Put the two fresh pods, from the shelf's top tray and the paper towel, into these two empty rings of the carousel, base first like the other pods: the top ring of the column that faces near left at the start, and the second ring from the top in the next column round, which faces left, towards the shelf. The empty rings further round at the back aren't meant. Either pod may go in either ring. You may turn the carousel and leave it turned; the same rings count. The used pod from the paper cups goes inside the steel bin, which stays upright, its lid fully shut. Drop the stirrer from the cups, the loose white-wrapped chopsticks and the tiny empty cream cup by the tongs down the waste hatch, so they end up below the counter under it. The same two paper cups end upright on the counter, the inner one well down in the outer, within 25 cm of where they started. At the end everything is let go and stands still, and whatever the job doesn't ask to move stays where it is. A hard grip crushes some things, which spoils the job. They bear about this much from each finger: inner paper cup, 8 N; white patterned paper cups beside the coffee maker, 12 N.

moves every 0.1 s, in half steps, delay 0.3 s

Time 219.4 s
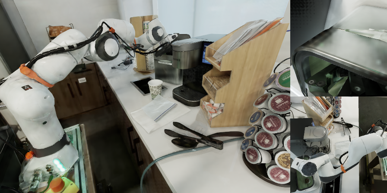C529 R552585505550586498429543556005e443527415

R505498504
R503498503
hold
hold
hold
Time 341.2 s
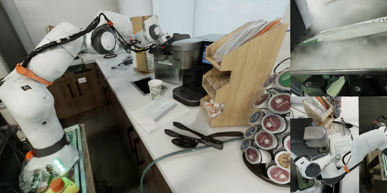C529 R544581512548588507455518587016e440518413

R500508506
R500510506
R498506506499498504495
R499502504499498504514
hold
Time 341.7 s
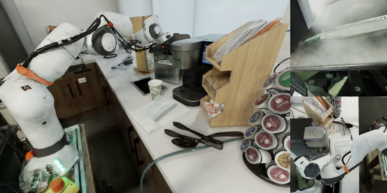C529 R544581512548588505456519588005e441520413

hold
R500498500500500500493
R499500497500500500486
R499502497500500500490
hold
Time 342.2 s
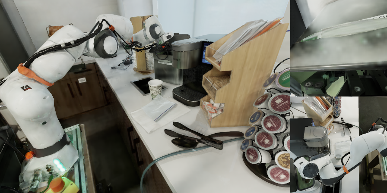C529 R544581513546589505455518587017e441522414

hold
hold
hold
hold
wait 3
R498496499
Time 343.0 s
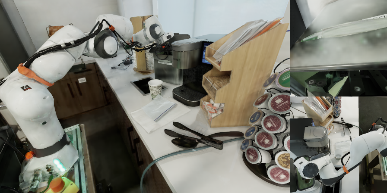C529 R544582513546589505455518587005e441523414

R500494500
R500494500
R500494500
hold
hold
